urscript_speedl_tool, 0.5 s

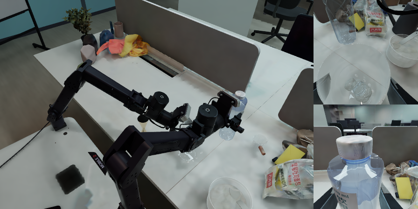R 289 564 573, 78 5 63, 63 0 -78, 55. L 135 681 559, 88 42 -23, -25 0 -97, 86. Camera 838, 0 69 73, 100 0 0

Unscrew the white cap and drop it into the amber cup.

speedl(in_tool([0.000, 0.000, 0.000, 0.00, 0.00, 0.00]), a=5) # right
rq_move(212) # right
speedl(in_tool([0.018, -0.047, -0.188, -0.04, -0.08, 0.49]), a=5) # left
rq_move(0) # left
